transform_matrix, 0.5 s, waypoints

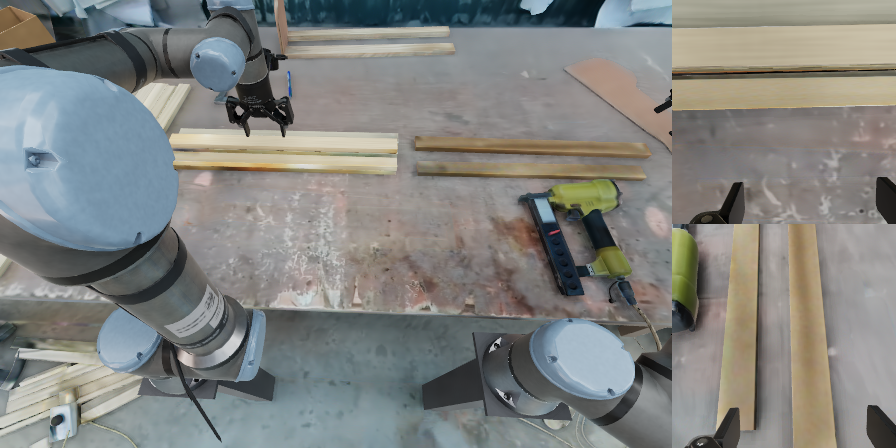R 624 -819 131, 1 52 -85, 100 -2 0, 87. L 499 224 184, 0 0 -100, 0 -100 0, 88. Camera -109 -1 757, 52 5 -85, 5 -100 -3
right matrix: 0.021 1.000 0.013 0.624 0.854 -0.024 0.519 -0.819 0.519 0.000 -0.855 0.131; gripper: 0.087
left matrix: 1.000 -0.004 -0.003 0.499 -0.004 -1.000 0.003 0.224 -0.003 -0.003 -1.000 0.184; gripper: 0.088

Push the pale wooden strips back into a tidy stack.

right matrix: 0.022 1.000 0.011 0.624 0.856 -0.024 0.517 -0.819 0.517 -0.002 -0.856 0.132; gripper: 0.088
left matrix: 1.000 -0.002 0.000 0.499 -0.002 -1.000 0.003 0.225 0.000 -0.003 -1.000 0.189; gripper: 0.087
